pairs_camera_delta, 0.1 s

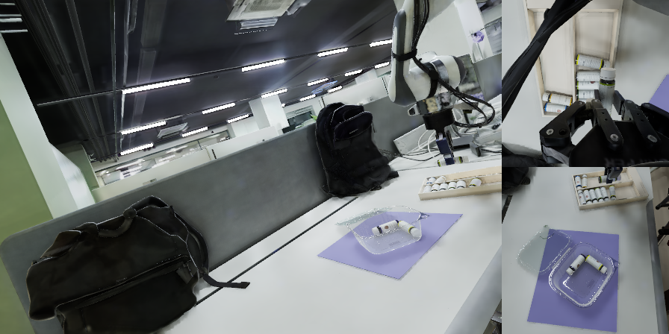R 650 -24 808, 35 93 8, -64 30 -71, 22. Camera 372, -36 -93 -5

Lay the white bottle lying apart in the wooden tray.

position x=+40 y=-21 z=+7 rotation rx=-2.2 ry=-0.8 rz=-1.0 grip=-22
